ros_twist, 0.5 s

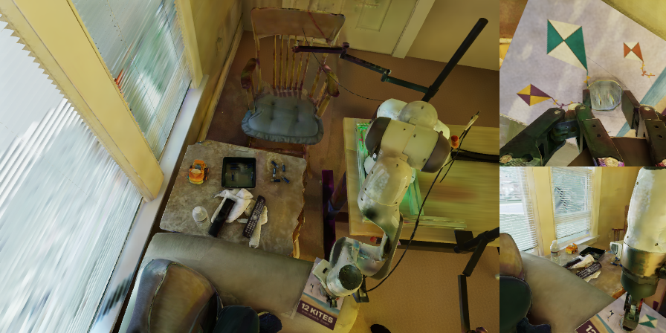R 240 548 168, 0 -2 -100, -12 99 -2, 36. Camera 519 729 1494, 5 -46 -89, -100 -10 0

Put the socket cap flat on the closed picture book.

twist: {linear: {x: 0.001, y: -0.019, z: 0.133}, angular: {x: 0.00, y: 0.00, z: 0.00}}
gripper: {position: 0.036}
